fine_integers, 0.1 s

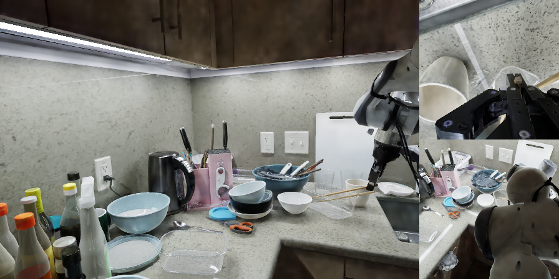R 535 -506 118, 26 5 -96, -19 98 0, 5. Camera 171 472 448, 79 -60 -15, -61 -79 -5
53512,-50649,11774,-2776,28593,377,486

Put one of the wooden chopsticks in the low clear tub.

53056,-50279,17567,-2690,28714,497,0
